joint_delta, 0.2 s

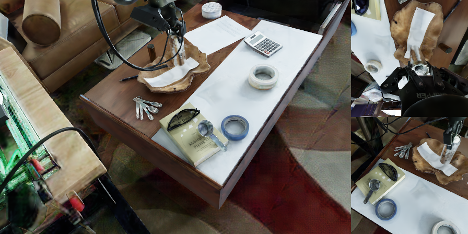R joints 13 59 -4 -105 29 178 -25, 633 61 182, 23 1 -97, -10 99 -1, 53. Camera 158 -594 721, 33 53 -78, 76 -64 -11

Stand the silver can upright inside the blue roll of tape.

R491422495428495478487501
